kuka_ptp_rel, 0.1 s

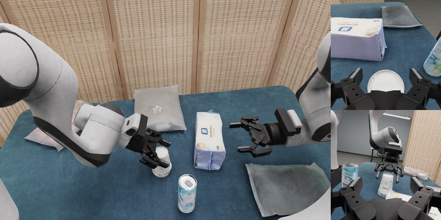R joints -22 29 -8 -127 64 76 145, 423 -217 178, -1 100 0, 99 1 16, 85. L joints 28 25 -38 -136 -65 135 100, 440 6 90, -11 -81 -57, -99 13 1, 83. Camera -90 30 771, 75 -3 -66, -7 -100 -3

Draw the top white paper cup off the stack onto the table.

L: GRIP(82.8)
